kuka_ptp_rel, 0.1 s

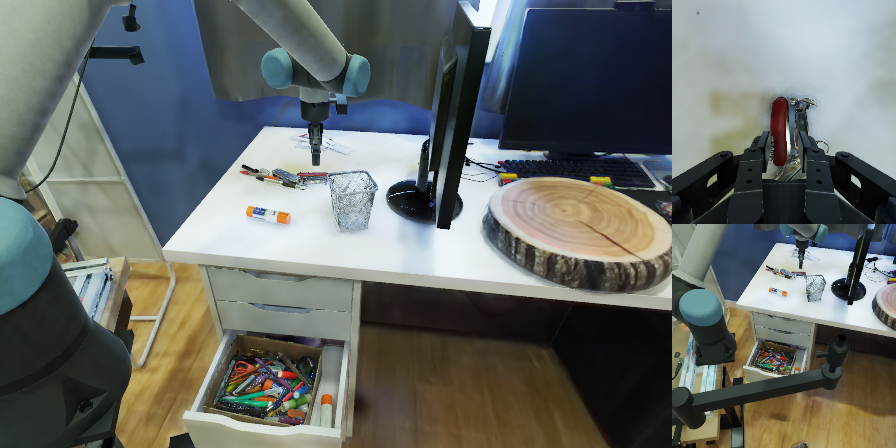R joints -137 -44 79 -125 -90 56, 442 592 70, -1 0 -100, -23 -97 1, 27. Camera 237 -313 490, 23 79 -57, 96 -27 1

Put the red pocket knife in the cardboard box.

PTP_REL {A1 0.26, A2 0.47, A3 -0.17, A4 -0.45, A5 -0.21, A6 0.01}
GRIP(26.7)
